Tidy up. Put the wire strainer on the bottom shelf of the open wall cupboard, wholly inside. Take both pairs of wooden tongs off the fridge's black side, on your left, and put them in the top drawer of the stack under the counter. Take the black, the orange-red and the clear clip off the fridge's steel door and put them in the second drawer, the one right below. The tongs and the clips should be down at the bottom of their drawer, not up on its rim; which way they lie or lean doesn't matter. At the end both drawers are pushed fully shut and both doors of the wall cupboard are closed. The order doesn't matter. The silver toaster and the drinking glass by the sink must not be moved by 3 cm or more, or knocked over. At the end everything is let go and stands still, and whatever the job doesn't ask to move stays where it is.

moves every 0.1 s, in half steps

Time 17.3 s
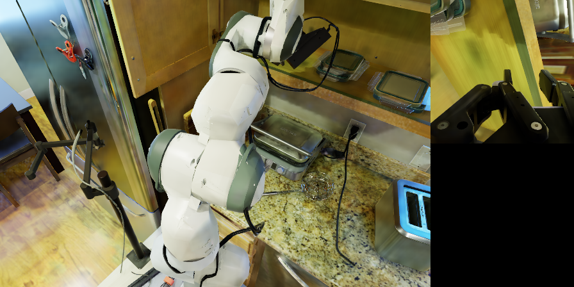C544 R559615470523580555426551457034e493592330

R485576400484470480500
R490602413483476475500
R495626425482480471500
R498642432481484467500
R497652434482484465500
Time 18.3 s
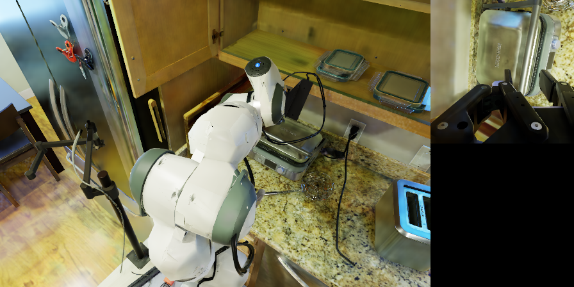C544 R562663449541582540459556428034e488592317

R498656421474476473500
R500654424471474476500
R503654427468472480500
R504654431465468483500
R502652439467466490500
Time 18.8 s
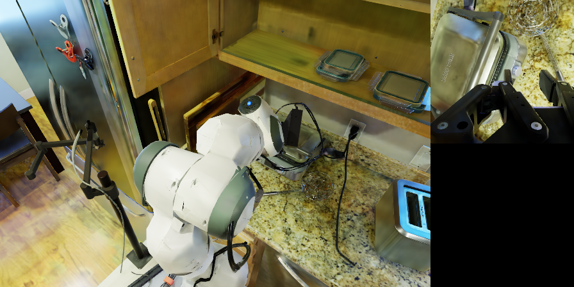C544 R564692436547584529478543412034e489592321

R503650445468464494500
R499646454474466498500
R495642462479466503500
R489636471486468509500
R485630476489470512500
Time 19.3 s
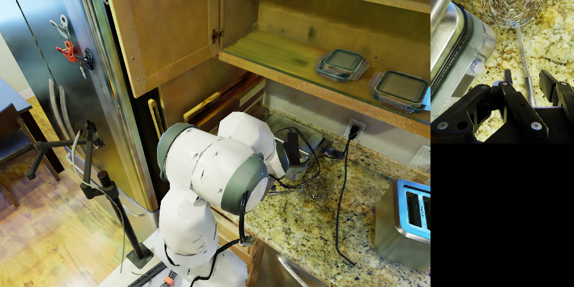C544 R565718428541588523494528404034e496593334

R481624483494472515500
R478618489498472518500
R475610494501474521500
R476604496503476521500
R477588501504482519500
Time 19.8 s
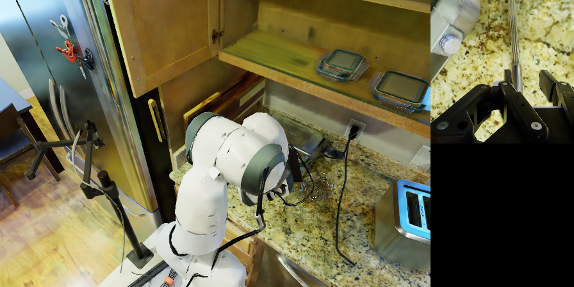C544 R562739426527593526503527404034e507598347

R477572503505484515500
R481544504504488509500
R485520505503492505500
R487504503501494502500
R487496503502494500500
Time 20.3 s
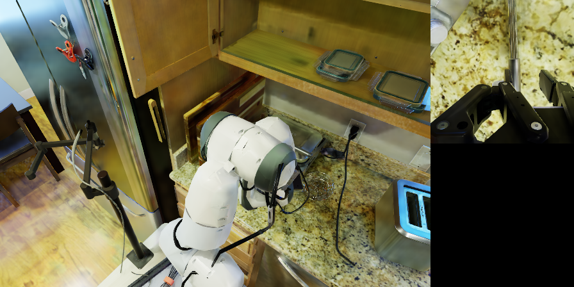C544 R561747427520594528505528404034e514602352

R488496499
R488496497
R488496497
R489498495
R491498496
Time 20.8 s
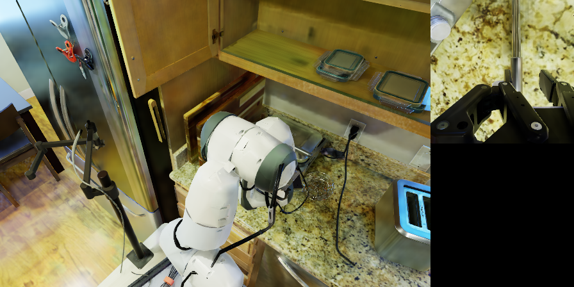C544 R560747427520594529507528404034e514602352

R493498496
R497496497
R499496498
R499494498
R500494498
R500496498
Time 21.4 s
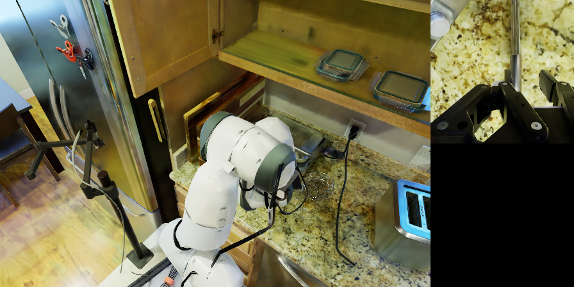C544 R559747427520594529507529404034e514601351

hold
hold
hold
hold
R502514507
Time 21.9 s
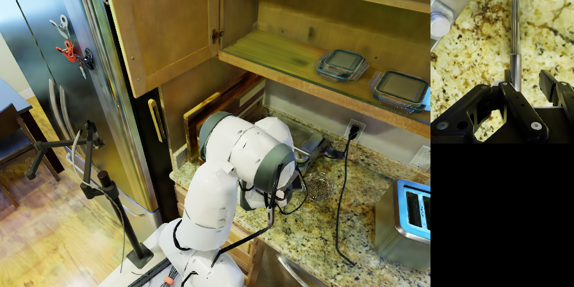C544 R559746426520593529507528404034e513601351

R505526514
R505538522
R506548528
R509554531
R513558532
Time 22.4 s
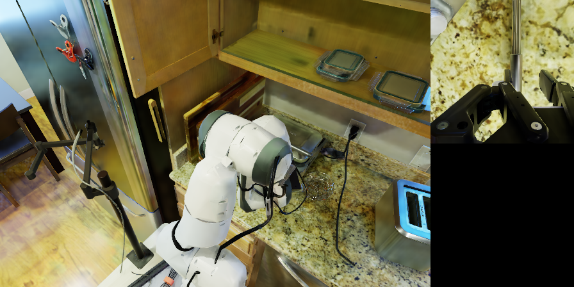C544 R559750428520594529509528404034e513603356

R515556530
R516554528
R513542524
R509532521
R508524516501504502496
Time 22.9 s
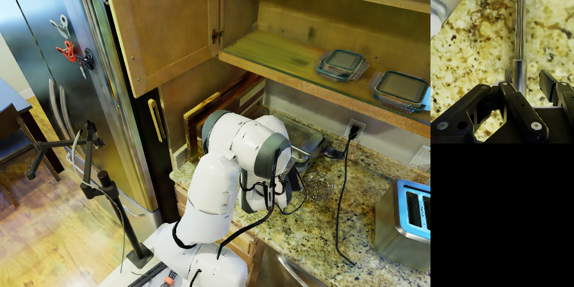C544 R561755430520594529509527404033e514607363

R507518514
R505516514
R505516512
R503516511
R502514509
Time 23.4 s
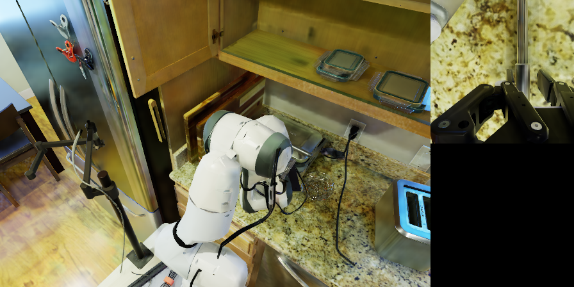C544 R562757431520594529507528404030e515608364

R499508506
R497502503
hold
R499498498
R499498496500498500495
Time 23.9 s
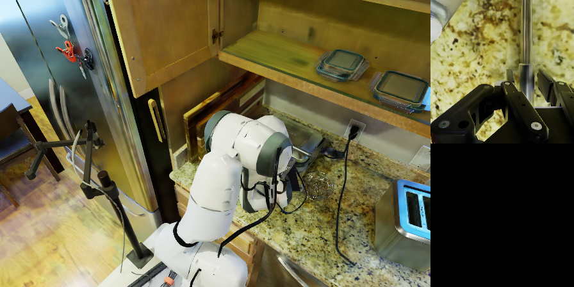C544 R561758432520594529507528404029e516610365

R501498496500498500495
R501498496
R500496498
hold
hold
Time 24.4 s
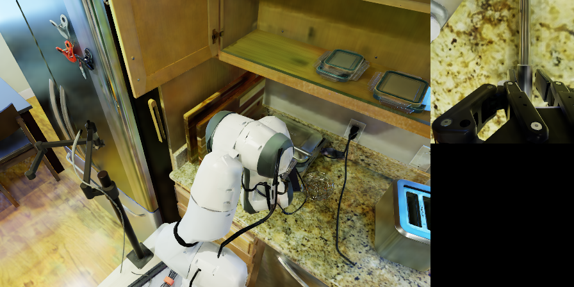C544 R561758431519594529507528404025e516610365

hold
hold
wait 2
R500496498500500500475
R500496498500500500475
R500498498500500500478
